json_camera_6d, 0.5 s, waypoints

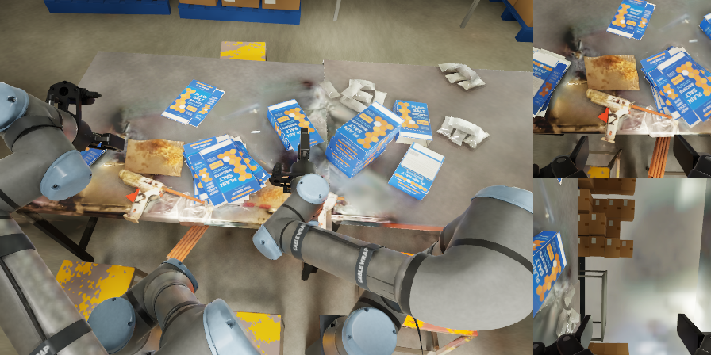R 116 -128 1001, 5 -84 53, -2 -53 -84, 88. L -406 -75 781, 0 11 99, 100 6 -1, 88. Camera 1037, 2 -56 -83
{"right": {"position": [0.116, -0.128, 1.001], "rotation": [-0.999, -0.032, 0.044, -0.021, -0.534, -0.845], "gripper": 0.088}, "left": {"position": [-0.406, -0.075, 0.781], "rotation": [0.059, -0.993, 0.106, 0.998, 0.059, -0.006], "gripper": 0.088}}

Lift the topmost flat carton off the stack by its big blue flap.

{"right": {"position": [-0.008, -0.004, 1.065], "rotation": [-0.912, 0.345, -0.223, -0.113, -0.734, -0.670], "gripper": 0.088}, "left": {"position": [-0.406, -0.075, 0.781], "rotation": [0.059, -0.993, 0.106, 0.998, 0.059, -0.006], "gripper": 0.088}}
